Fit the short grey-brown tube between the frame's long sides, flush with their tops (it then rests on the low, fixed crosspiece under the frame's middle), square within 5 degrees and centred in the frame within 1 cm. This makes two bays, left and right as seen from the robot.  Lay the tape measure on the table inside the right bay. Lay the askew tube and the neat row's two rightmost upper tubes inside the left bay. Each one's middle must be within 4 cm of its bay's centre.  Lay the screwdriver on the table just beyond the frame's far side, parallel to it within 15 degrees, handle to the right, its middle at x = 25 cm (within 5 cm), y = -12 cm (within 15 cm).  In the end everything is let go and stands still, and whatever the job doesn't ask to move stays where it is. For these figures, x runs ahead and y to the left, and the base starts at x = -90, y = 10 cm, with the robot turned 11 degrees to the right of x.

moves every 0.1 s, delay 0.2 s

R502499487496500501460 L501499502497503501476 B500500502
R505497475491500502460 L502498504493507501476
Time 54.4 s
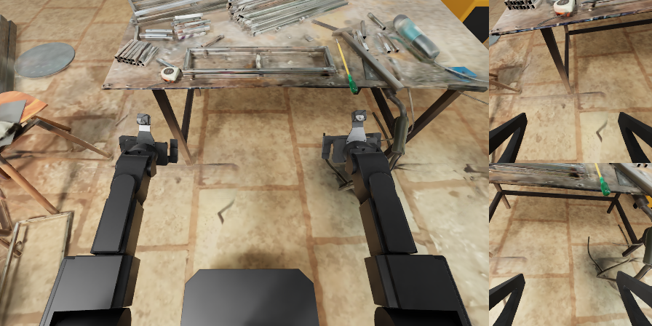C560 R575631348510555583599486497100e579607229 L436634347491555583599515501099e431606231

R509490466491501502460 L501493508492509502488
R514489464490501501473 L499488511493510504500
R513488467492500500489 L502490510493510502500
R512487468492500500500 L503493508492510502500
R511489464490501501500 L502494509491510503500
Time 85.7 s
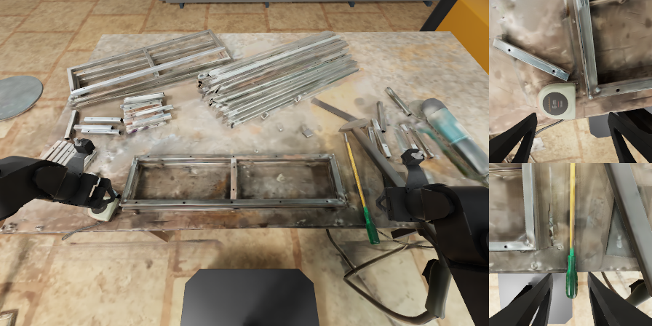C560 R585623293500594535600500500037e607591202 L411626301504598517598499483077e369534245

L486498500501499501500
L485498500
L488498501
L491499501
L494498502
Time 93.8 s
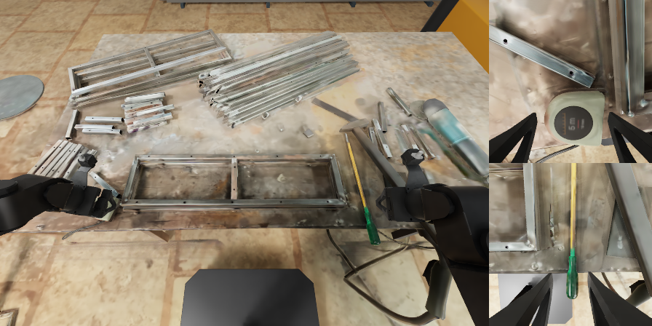C560 R585623293500594535600500500038e607591202 L405640301503598520598500483077e371540246

L500504498
L500502499
hold
hold
L500500500500500499460
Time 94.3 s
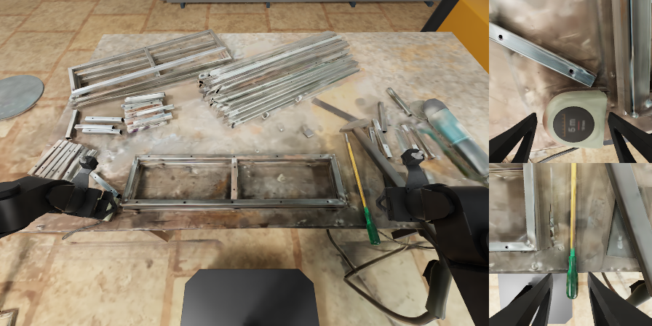C560 R585623293500594535600500500038e607591202 L405642300503598519598500483077e371541246

L500500500500500499460
L499500500500499500460
L499500500500499500460
L500500500500500500460
L500483500
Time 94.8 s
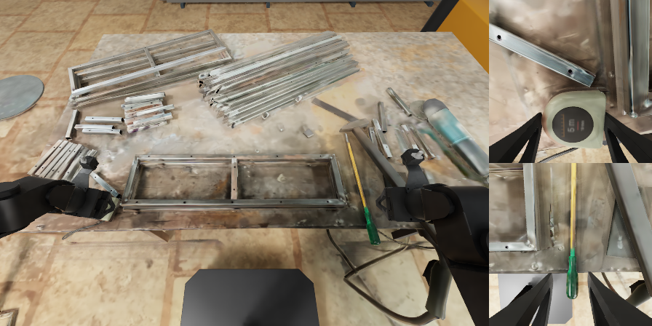C560 R585623293500594535600500500038e607591202 L405642300503598519598500482065e371541246

L500465500
L510449504501501499490
L520441511503503499490
L537457519505507498490
L545477516505511498490
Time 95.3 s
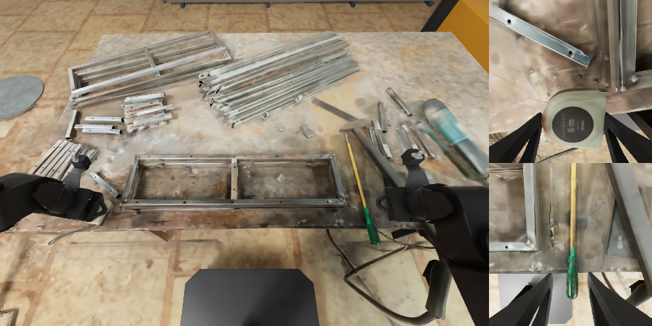C560 R585623293500594535600500500038e607591202 L406633296501599514599501483065e370536245

L545490512503511498490
L537492510502508497490
L534492510502508498490
L534493511502509500490
L544493512502510498490e512524516
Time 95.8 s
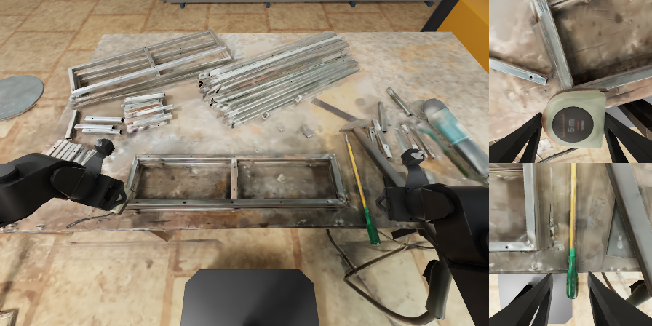C560 R585623293500594535600500500038e607591202 L421625300505599516595500470065e371539248

L538493509502509497490e509519511
L535492510503507497490
L533493509502509500490
L542494510502510498490
L537492510503509497490
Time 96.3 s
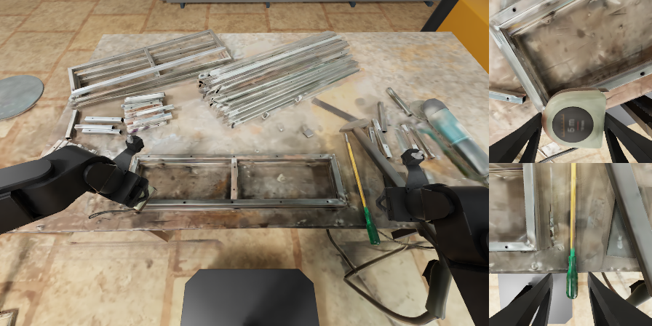C560 R585623294500594535600500500038e607591202 L436625303506599515591501458065e376547255

L532492509503508499490
L533493509502509500490
L544493512502511498490
L534493511503508498490
L528494511502507499490
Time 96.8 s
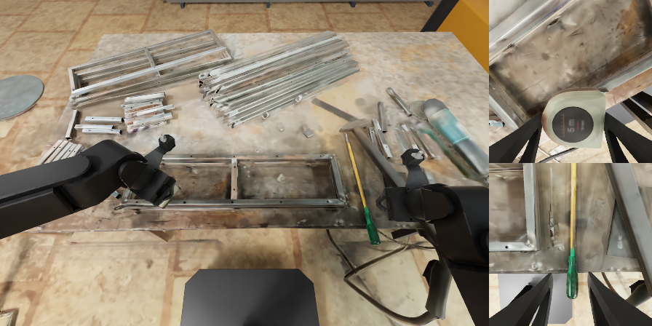C560 R585623293500594535600500500038e607591202 L452625305509599513583500445065e383555263

L528495511502508501490
L538494514503510500490
L533493510502508499490
L528494511502507500490
L529496513502508500490
